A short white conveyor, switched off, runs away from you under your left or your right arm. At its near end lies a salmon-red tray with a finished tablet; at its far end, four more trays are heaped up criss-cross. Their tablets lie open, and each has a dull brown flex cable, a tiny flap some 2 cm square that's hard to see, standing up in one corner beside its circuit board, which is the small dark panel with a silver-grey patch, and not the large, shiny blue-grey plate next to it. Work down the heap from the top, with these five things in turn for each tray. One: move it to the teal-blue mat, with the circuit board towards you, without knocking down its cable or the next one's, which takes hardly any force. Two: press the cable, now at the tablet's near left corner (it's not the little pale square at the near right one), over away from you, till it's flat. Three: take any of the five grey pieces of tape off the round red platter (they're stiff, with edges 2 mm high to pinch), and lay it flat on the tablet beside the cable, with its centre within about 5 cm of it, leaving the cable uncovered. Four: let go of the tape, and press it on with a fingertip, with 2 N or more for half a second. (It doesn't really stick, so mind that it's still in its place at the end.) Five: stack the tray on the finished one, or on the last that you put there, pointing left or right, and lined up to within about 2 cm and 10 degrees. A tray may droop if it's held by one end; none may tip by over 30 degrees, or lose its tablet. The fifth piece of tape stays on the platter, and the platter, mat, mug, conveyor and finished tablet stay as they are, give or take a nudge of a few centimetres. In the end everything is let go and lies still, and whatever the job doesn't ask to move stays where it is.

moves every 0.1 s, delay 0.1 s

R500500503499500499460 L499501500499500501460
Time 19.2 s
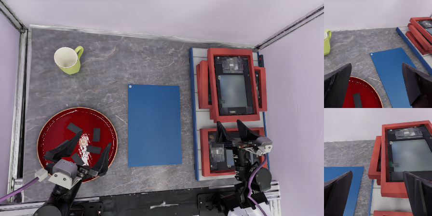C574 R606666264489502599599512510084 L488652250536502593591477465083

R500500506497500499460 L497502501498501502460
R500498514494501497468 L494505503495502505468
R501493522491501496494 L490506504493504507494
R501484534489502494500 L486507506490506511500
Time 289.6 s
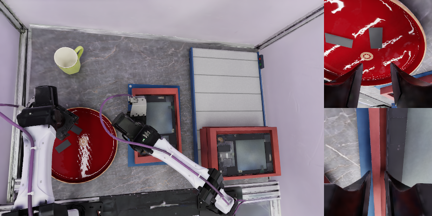C574 R524719263503589546600494503021 L462708257497600501554501584044

R490468506505500508500
R494468503503500505500
R496468502502500504500
R499465496
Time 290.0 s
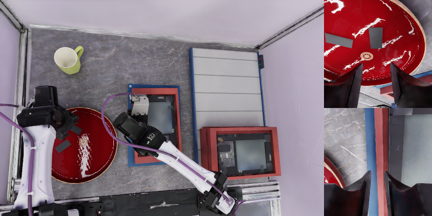C574 R522711265498586550600500503021 L462708257497600501554501584044

R504464490
R508470479500500500486
R509474472500499500486
R510484462500499500491
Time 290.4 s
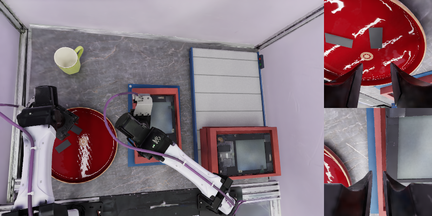C574 R523702263497586552600502502010 L462708257497600501554501584044

R512496457
R511504457499500499500
R509505460
R508504462500501500500
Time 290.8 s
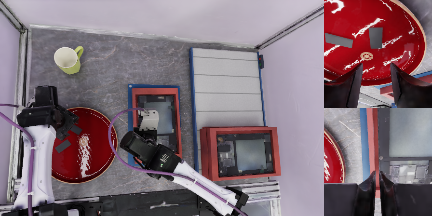C574 R529698250498586551600500504004 L462708257497600501554501584044

R508503463
R504502475
R504503477
R505504480500501499500
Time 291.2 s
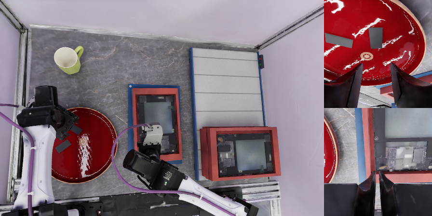C574 R531697239497586551600501504004 L462708257497600501554501584044

R507507477
R505505481
R505505483
R506505486
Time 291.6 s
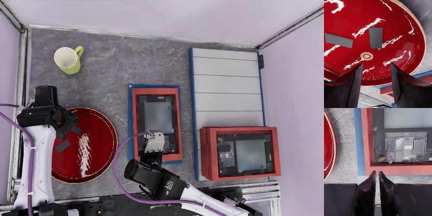C574 R532697233497586552600501504004 L462708257497600501554501584044

R507506487499501497500
R507506486499501497500
R507506487499500497500
R508507489499500496500
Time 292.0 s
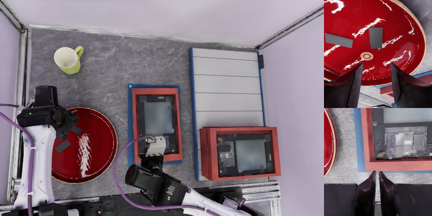C574 R533697230497585552600502503004 L462708257497600501554501584044

R508507489499500496500
R507506489499500496500
R507507490499500496500
R506507492499500496500
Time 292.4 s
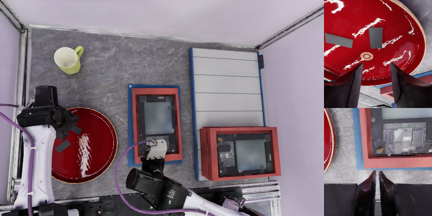C574 R534696228497585552600502503004 L462708257497600501554501584044

R506507494499500496500
R506508496498500496500
R506508495498499496500
R506508495498499496500
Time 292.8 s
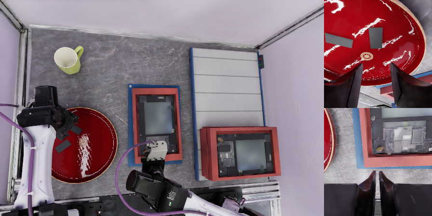C574 R534696227497585553600502502004 L462708257497600501554501584044

R505507496498499496500
R503505497499499497500
R501503498
R500503499
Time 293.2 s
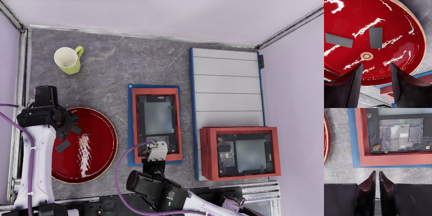C574 R535697226499586552600499502004 L462708257497600501554501584044

R500503500
R500502501
R500503501
R500502501
R500502501
R500502500
R500502500
R500502501
R500502501
R499502500
R500502500
R500502500
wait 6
R500506501
R500511501
R500525502500498501500
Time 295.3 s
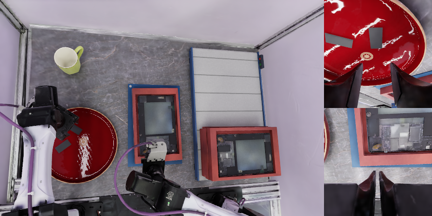C574 R536698226500586552600498503004 L462708257497600501554501584044

R499534504
R497537508501498502500
R492532512501498504500
R488522518501499506500
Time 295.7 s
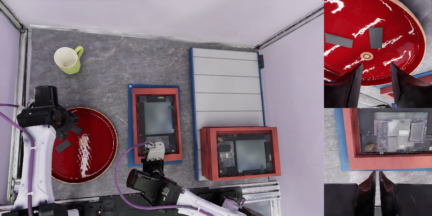C574 R538709225502586551600494506004 L462708257497600501554501584044

R490514524501500506500
R491507527501500505500
R491503526500500505500
R491502518500499504500
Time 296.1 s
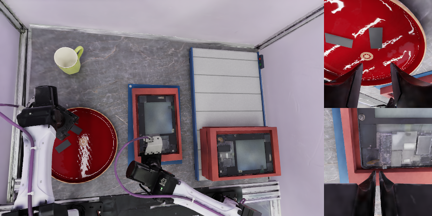C574 R537715231501585552600495505004 L462708257497600501554501584044

R489500517499499505500
R487497516500499506500
R486496516500500507500
R487498515500500507500
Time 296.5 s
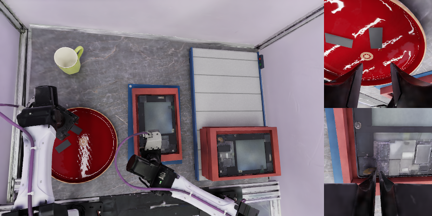C574 R538717234503586551600493506004 L462708257497600501554501584044

R487499511500500506500
R487501508499500506500
R488501506499500506500
R489502504498500505500
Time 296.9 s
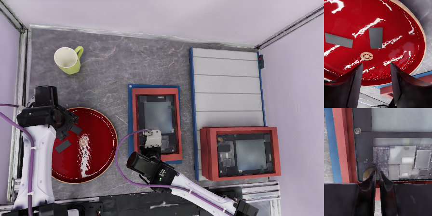C574 R538718236503586552600493507004 L462708257497600501554501584044

R490505503498500505500
R490505502498501505500
R490504502498501505500
R490504503498501505500
R490504502498501505500
R490504502498501505500
R490504502498501505500
R490504502498501505500
R490504502498501505500
R490504502498501505500
R490504502498501505500
R490504502498501505500
R490504503498501505500
R490502503498501505500
R491500503499500505500
R492489503499500505500
R492479503500501504500
R497465503500501504500 L500505500
R502453503501501504500 L500510500
